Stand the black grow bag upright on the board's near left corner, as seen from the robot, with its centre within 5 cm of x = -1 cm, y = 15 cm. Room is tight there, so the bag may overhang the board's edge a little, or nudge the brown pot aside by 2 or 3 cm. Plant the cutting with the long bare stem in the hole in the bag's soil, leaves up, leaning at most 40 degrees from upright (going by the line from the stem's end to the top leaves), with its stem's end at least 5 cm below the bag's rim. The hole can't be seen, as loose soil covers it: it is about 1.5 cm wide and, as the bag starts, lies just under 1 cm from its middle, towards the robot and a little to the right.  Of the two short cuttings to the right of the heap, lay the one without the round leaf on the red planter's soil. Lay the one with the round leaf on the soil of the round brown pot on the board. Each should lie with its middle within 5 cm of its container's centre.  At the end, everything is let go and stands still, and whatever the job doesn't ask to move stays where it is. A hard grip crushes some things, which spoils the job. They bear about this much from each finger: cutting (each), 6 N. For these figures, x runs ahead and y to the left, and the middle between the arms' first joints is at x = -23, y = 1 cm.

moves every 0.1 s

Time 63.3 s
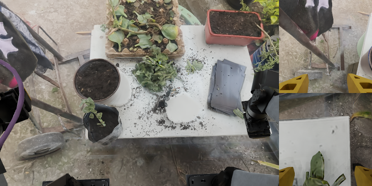C569 R608674288541591495501494400070 L427616288475572565593499538043

R499499494504499500500
R499499493504499500500
R499500494504499500500
R499500497504498500500
R498500499504498500500
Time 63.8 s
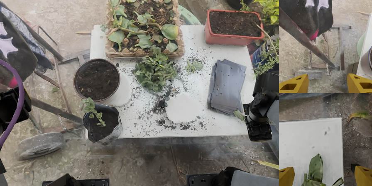C569 R608674286541591495501494400070 L427616288475572565593499538043

R498500501504498500500
R498500501505499500500
R498500501505499500500
R498500501505499500500
R498499502504499500500
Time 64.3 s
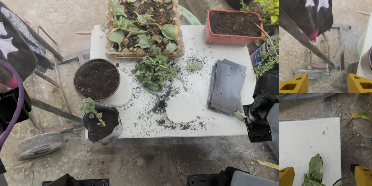C569 R608673285542591496502495400070 L427616288475572565593499538043

R498500502
R498501502
R499501501
hold
hold
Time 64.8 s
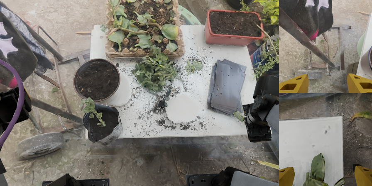C569 R608674286541591498502497400070 L427616288475572565593499538043

hold
hold
R496486500
R493472500
R488458508
R483449517
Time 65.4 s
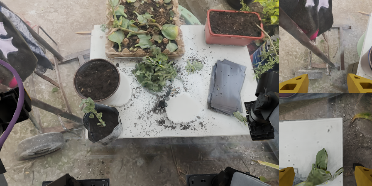C569 R606666288542591502504500400070 L427616288475572565593499538043

R486463512
R491481500496504501500
R496496489494505501500
R498497491495504500500
R500497495497503500500
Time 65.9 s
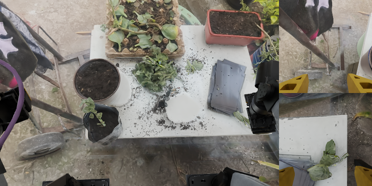C569 R603660290540591501504499400070 L427616288475572565593499538043

R500496497497502499500
R501496500
R501497501
hold
R502501499
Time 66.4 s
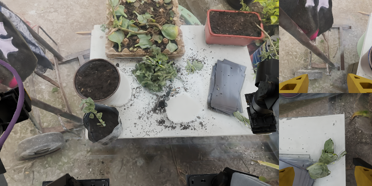C569 R603659290540592499502498400070 L427616288475572565593499538043

hold
hold
hold
hold
hold
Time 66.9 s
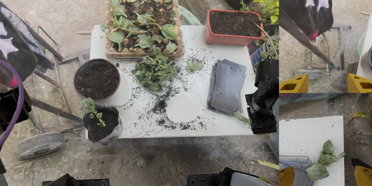C569 R603659290541591498502497400070 L427616288475572565593499538043

hold
R499502501501504500500
R498504501501508500500
R496507500501515500500
R495509499501521500500
R494510498501525500500
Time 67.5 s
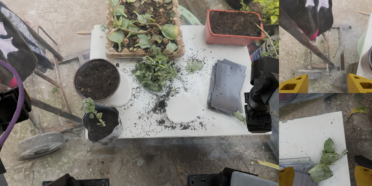C569 R602661291541591493489497401070 L427616288475572565593499538043

R494510496501528500500
R494512495500528500500
R494515494500528500500
R495521493500521500500
R495526493500514501500
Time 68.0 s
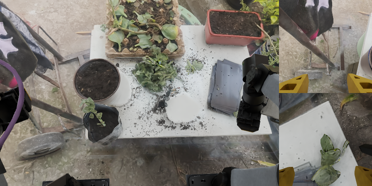C569 R601667291538591482461498408070 L427616288475572565593499538043

R493522490500508501500
R491520486500504501500
R489515482500503502500
R489510482
R489505483
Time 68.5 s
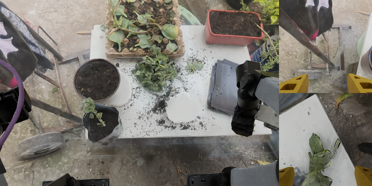C569 R599672288538590479457496410070 L427616288475572565593499538043

R488503483
R488502483
R489502483
R490503484
R490503484
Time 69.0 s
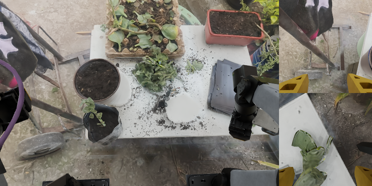C569 R597671285538590480457499410070 L427616288475572565593499538043

R490503483
R489503482
R491503484
R492503486499501503500
R493504487498501503500
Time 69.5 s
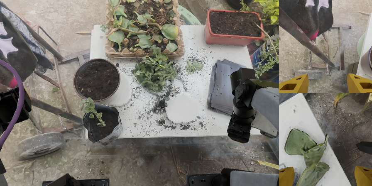C569 R596671283539590482457500410070 L427616288475572565593499538043

R493504487498501503500
R494504487498501503500
R494504487498501503500
R495503489499501503500
R495501493
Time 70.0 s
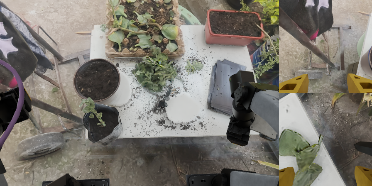C569 R595672281538591481457499410070 L427616288475572565593499538043

R497501496
R498501497
R499501498
R499500498
hold
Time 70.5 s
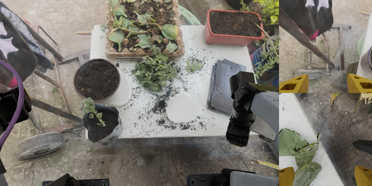C569 R594672280536591481457498410070 L427616288475572565593499538043

hold
hold
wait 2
R501493500
R501485500
R507474506503504502506
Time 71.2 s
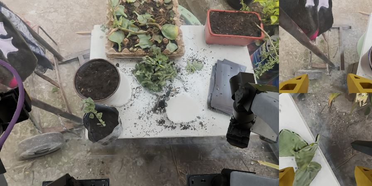C569 R594671279536591479456496410071 L427616288475572565593499538043

R515464515507507504506
R523461524511511507507
R527463524512513509505
R518476516508507508500
R508487510504501505500
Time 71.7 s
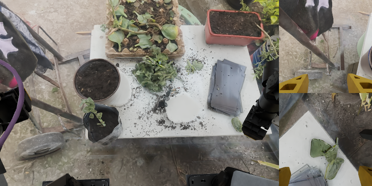C569 R602659284527595485441504419079 L427616288475572565593499538043

R500495506501497503500
R500496506501497502500
R502496507502497501500
R502496508502497501500
R503496508502498500500
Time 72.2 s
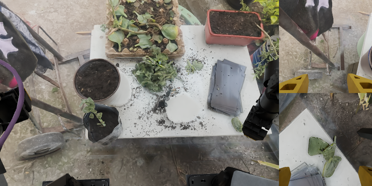C569 R601659285524596485443502418079 L427616288475572565593499538043

R503496507
R502499504
hold
hold
hold
hold
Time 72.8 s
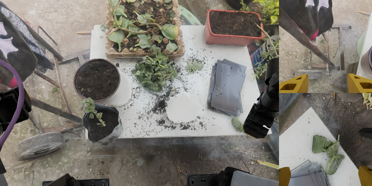C569 R602658286525596486444503417079 L427616288475572565593499538043

R502509500
R503516499500500501500
R505527498
R505534495500499502500
R504536494
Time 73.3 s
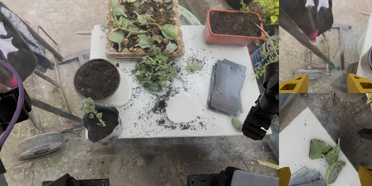C569 R603664285523596485444500417079 L427616288475572565593499538043

R503526498
R503522501
R503520501
R502521498
R501519497
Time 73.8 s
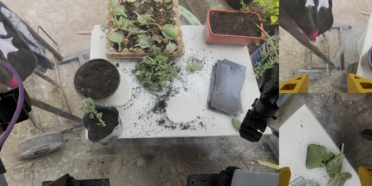C569 R604670285523596486445501417079 L427616288475572565593499538043

R501517498
R501516497
R501516496
R500517495
R500514496
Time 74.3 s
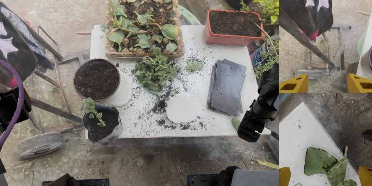C569 R604674285523596486445501417079 L427616288475572565593499538043

R500511496
R500508496
R499507495
R499507495
R499507494
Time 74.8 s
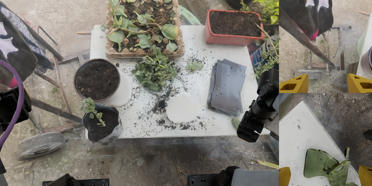C569 R604675285523596487445502417079 L427616288475572565593499538043

R499506495
R499504497
hold
hold
hold
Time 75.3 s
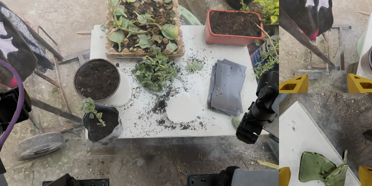C569 R604676284523596487445502417079 L427616288475572565593499538043

hold
hold
R500500500499499501467
R500500500500499501467
R500500500500500501481
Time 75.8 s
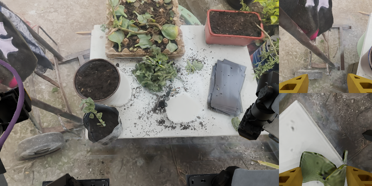C569 R604677284522597486445501417048 L427616288475572565593499538043

hold
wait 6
R500491501
R500484501
R499471510
R498458520
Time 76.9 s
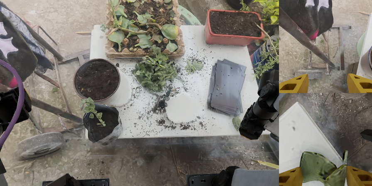C569 R605673285521597486445500417047 L427616288475572565593499538043

R498464518
R495477507
R493491495
R494493495
R496493498
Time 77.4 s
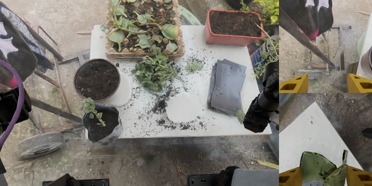C569 R605668288522597486445500416047 L427616288475572565593499538043

R496493500
R497493501
R499494502
R501494503
R501496503
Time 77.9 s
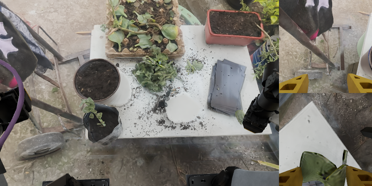C569 R604666288522597486444500417047 L427616288475572565593499538043

R501499502
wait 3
R501498502501496498500
R501496503502492496500
R501490511503486493500
R502487517504480490500
